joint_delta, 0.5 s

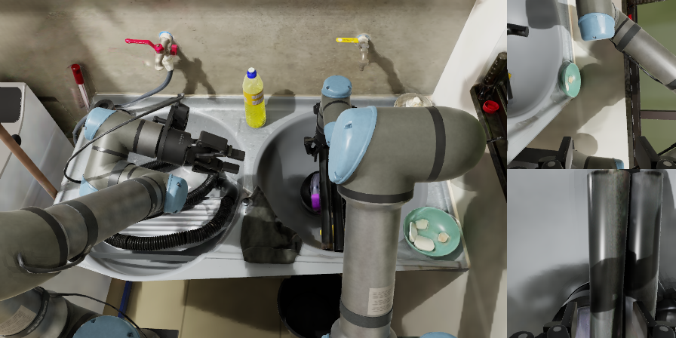R joints 92 -50 96 -134 -89 1, 634 -151 -44, 0 0 -100, 0 -100 0, 51. L joints 75 -88 133 -162 -160 -25, 381 82 288, -7 -95 -30, -9 -29 95, 60. Camera -109 -12 996, 55 7 -83, 6 -100 -5

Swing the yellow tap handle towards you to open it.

R500468492537500500501 L500500500500500500501
